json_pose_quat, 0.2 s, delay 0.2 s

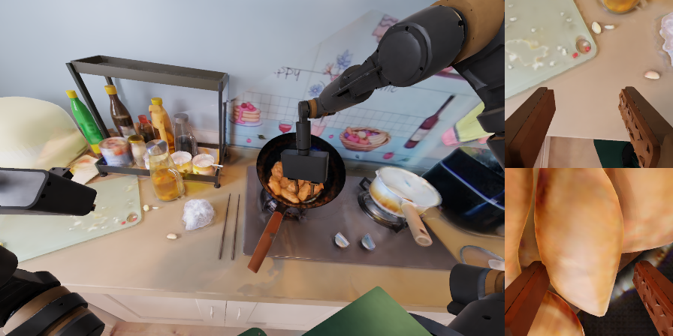R 465 -399 81, -33 -14 -93, -76 -55 36, 44. L 488 179 203, 44 -16 -88, -34 -94 0, 32. Base. Head -24 42. Camera 183 -20 513, 67 -37 -64, -39 -91 12
{"right": {"position": [0.465, -0.399, 0.081], "rotation": [0.143, 0.872, -0.453, -0.117], "gripper": 0.044}, "left": {"position": [0.488, 0.179, 0.203], "rotation": [0.044, 0.956, -0.168, 0.236], "gripper": 0.032}, "base": [0.000, 0.000, 0.000], "head": [-0.420, 0.732]}

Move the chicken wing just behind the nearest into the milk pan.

{"right": {"position": [0.466, -0.398, 0.075], "rotation": [0.124, 0.875, -0.455, -0.110]}, "left": {"position": [0.488, 0.178, 0.203]}, "head": [-0.418, 0.731]}
